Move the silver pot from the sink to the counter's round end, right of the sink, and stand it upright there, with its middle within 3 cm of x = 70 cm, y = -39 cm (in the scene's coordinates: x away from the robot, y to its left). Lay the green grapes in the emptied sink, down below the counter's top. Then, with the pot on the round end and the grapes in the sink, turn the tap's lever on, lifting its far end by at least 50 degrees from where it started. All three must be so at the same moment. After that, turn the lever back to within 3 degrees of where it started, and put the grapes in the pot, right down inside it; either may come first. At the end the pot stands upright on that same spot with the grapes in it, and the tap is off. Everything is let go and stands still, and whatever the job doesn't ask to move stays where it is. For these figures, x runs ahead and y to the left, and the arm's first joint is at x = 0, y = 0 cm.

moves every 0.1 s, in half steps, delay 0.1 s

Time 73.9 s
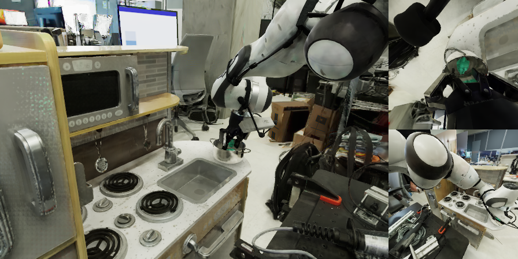C521 R541608478487597523413500451052e568495360

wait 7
R506464492
R510428486
R514390476
R514364468
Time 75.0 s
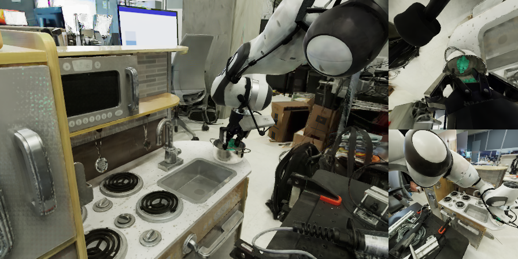C521 R541605479488597523413501451053e567491359

R515352456
R517352446496496504500
R515396446494496504500
R513440450494496504500
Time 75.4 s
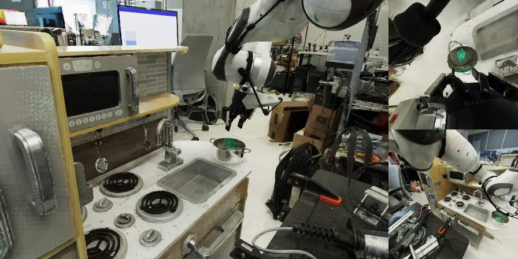C521 R543585478489596525412502452053e562475356

R511478458496494502500
R510498468496494502500
R506502478498494502500
R502496484500494502500
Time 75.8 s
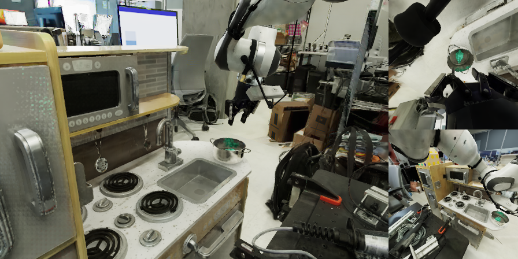C521 R544580474489597523412501453053e561467354

R496492490500494504500
R494488496
R494490498
R496496500
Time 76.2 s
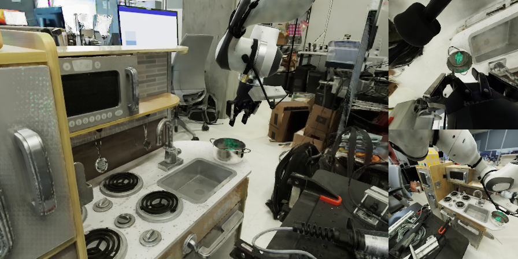C521 R544580472488597522413500450053e561465353

hold
R500504504
R500504504
R502504506
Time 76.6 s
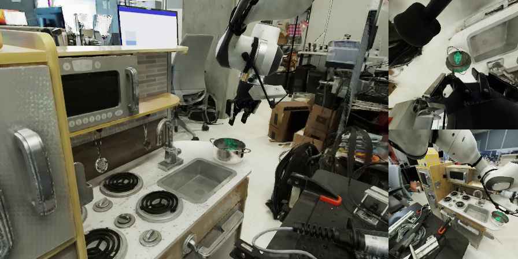C521 R544579472487597522413499450053e561464353

R502504506
R502502506
R502502506
R500504504
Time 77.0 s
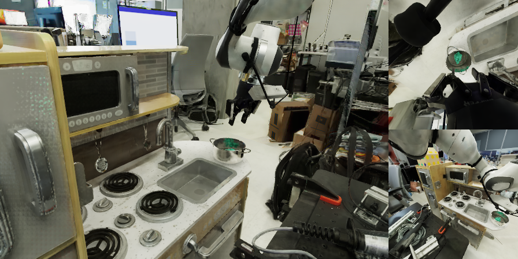C521 R544579472487597522413499450053e561464353

R500504504
R498502504
R498502504
R498502504
R498502504
R498502504
R500502504
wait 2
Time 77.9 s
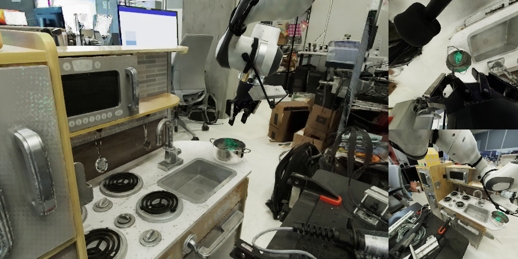C521 R544579472486597522413499450053e561465353

hold
hold
hold
hold
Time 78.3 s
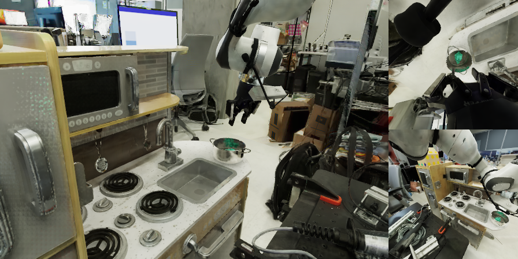C521 R544580472487597522413500450053e561465353

hold
hold
hold
hold
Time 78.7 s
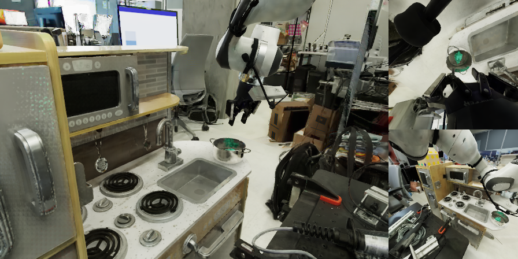C521 R544580472487597522413500450053e561465353

hold
hold
hold
hold
